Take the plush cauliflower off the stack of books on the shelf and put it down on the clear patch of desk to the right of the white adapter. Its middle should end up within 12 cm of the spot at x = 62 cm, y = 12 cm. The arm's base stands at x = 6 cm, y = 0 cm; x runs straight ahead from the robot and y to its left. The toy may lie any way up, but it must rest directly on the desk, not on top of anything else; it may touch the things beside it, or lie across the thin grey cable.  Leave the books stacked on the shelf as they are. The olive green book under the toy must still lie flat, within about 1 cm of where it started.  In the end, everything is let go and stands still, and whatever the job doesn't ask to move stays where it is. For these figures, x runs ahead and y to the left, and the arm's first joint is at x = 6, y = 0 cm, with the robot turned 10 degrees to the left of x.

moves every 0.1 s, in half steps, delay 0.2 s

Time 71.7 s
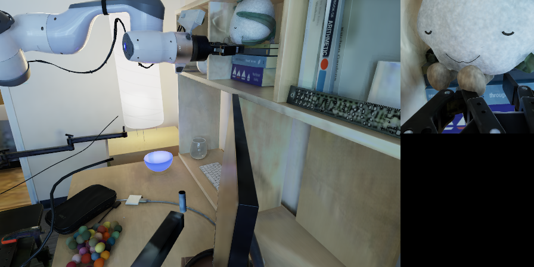C521 R530508461591501542541509409040e363508423

R487518497483496488500
R487512497487496491500e478524522
R487504497492498493500
R485496496496498493500
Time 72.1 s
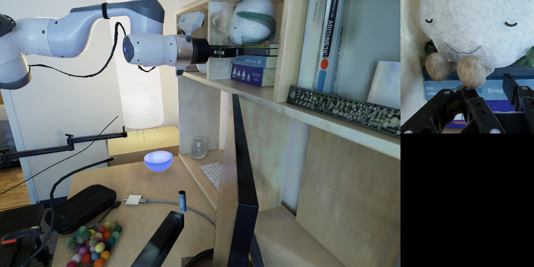C521 R530510461591502542542503409040e363510424

R485492496
R485492496
R485492496
R487494497
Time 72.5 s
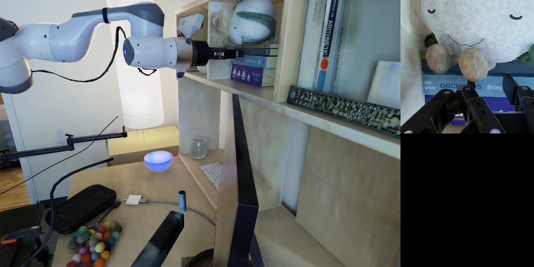C521 R530511461591501542542500409040e362512426

R492496497
R495500498
hold
hold
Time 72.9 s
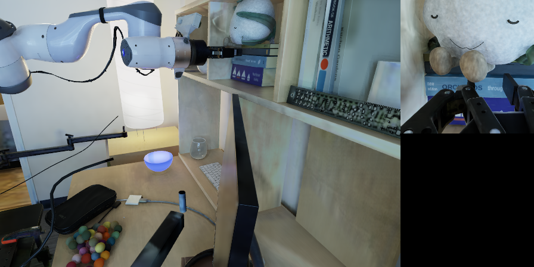C521 R529510461591500543543500409040e360513427

hold
hold
hold
hold
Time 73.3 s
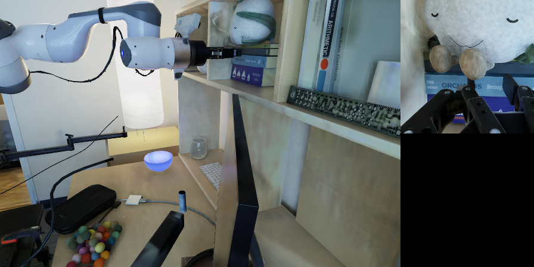C521 R528511461590500543543500410040e360513427

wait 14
R510500502
R517500503
R524500504
R529500504
R529502504
R530502505
R529504504
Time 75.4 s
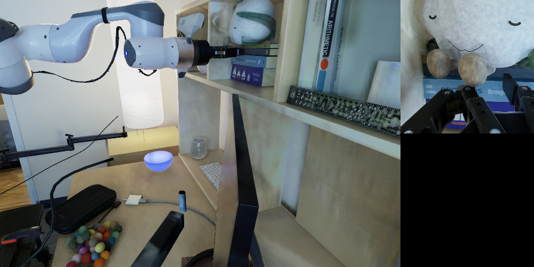C521 R531510461590499544544500410040e363513426

R527506504
R520508504
R515512504
R511512504
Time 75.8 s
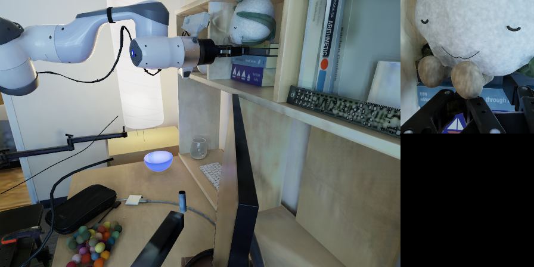C521 R535509462590498544544500410040e367514425

R506510504492504502500
R505506502484504499500e504528512
R504502500480504496500e503530514
R504498498479504495500
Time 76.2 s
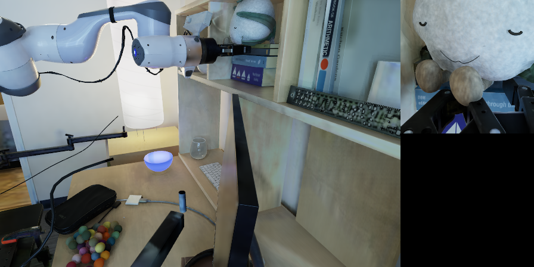C521 R536508462590498544544498410040e369514424

R504498498485504496500
R503498501490502498500
R503500501494502501500
hold
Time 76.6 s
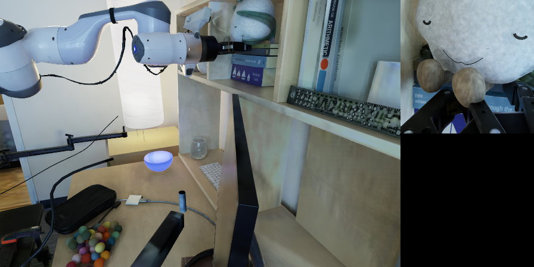C521 R536507462590499544544491411040e369515425

hold
hold
hold
hold
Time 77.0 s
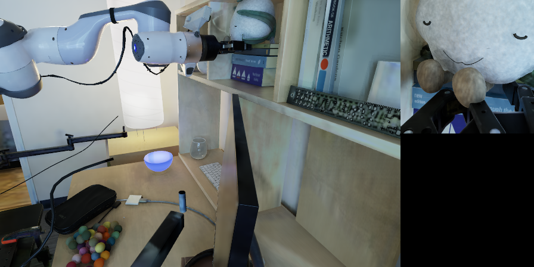C521 R536507462590500544544489411040e369515425

R501504502
R501504502
hold
hold
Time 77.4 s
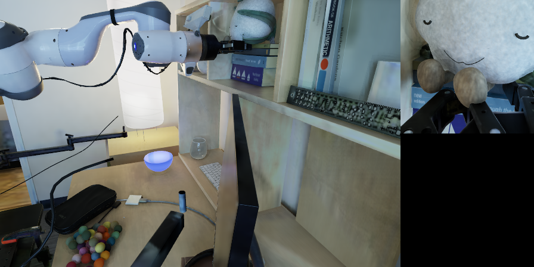C521 R536507462590501543543489411040e369517425

hold
R500496496
R500498496
R498498496
